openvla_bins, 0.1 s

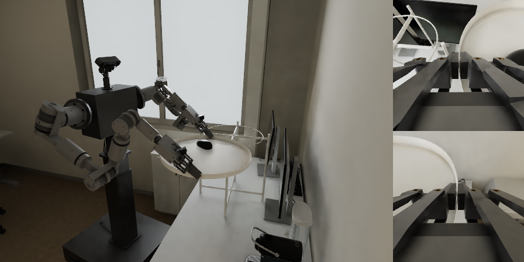R 2 175 1044, 74 67 10, -19 34 -92, 3. L 77 22 1442, 69 71 14, -17 34 -92, 3. Base. Camera 1103, 0 -94 -34

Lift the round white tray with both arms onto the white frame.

128 128 128 128 128 128 0 128 128 128 128 128 128 0 128 128 128
